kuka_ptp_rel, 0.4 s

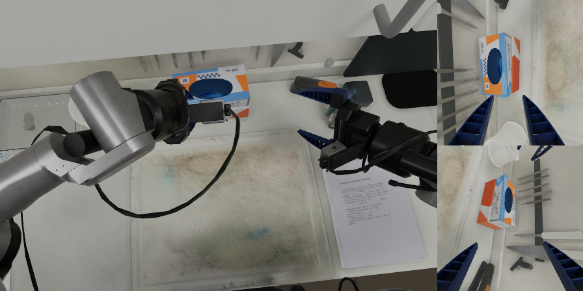R joints -31 -88 54 -114 -26 -6 -120, 441 -189 224, 61 66 -44, 50 10 86, 102. L joints -63 53 -47 -109 -120 -72 -62, 469 62 236, 42 -34 -84, -90 -3 -44, 45. Camera 168 30 869, 32 -3 -95, -10 -99 0

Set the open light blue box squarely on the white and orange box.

END
